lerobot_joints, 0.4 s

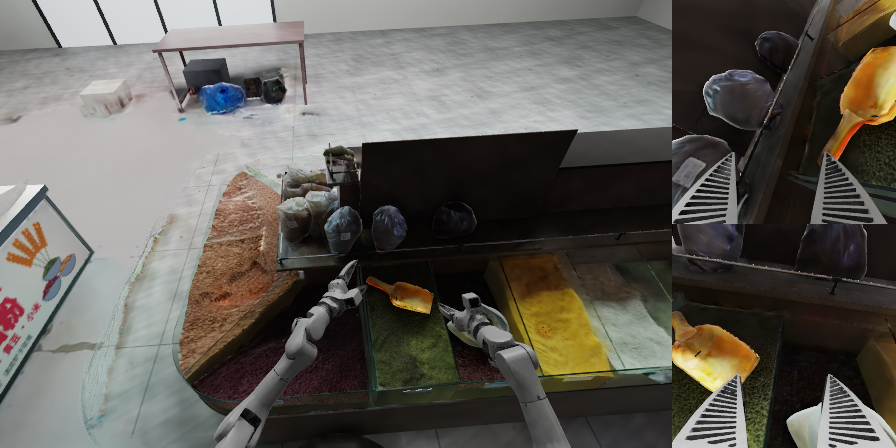R joints -67 -61 32 -117 66 -61 -6, 582 -474 271, 79 -1 -61, 8 -99 12, 98. L joints 20 13 42 -102 33 31 -30, 707 -136 318, 77 -57 -29, -53 -32 -79, 98. Camera -58 -26 1379, 70 -3 -71, -7 -100 -3
{"right_j1.pos": -67.5, "right_j2.pos": -61.0, "right_j3.pos": 32.0, "right_j4.pos": -117.0, "right_j5.pos": 66.1, "right_j6.pos": -60.5, "right_j7.pos": -6.1, "right_grip.pos": 82, "left_j1.pos": 20.2, "left_j2.pos": 13.2, "left_j3.pos": 41.8, "left_j4.pos": -101.5, "left_j5.pos": 33.2, "left_j6.pos": 31.3, "left_j7.pos": -29.6, "left_grip.pos": 82}

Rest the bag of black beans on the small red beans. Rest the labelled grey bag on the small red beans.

{"right_j1.pos": -58.7, "right_j2.pos": -61.6, "right_j3.pos": 25.3, "right_j4.pos": -117.8, "right_j5.pos": 72.3, "right_j6.pos": -59.0, "right_j7.pos": -13.6, "right_grip.pos": 83, "left_j1.pos": 23.9, "left_j2.pos": 8.2, "left_j3.pos": 35.7, "left_j4.pos": -104.3, "left_j5.pos": 29.4, "left_j6.pos": 37.0, "left_j7.pos": -26.6, "left_grip.pos": 83}
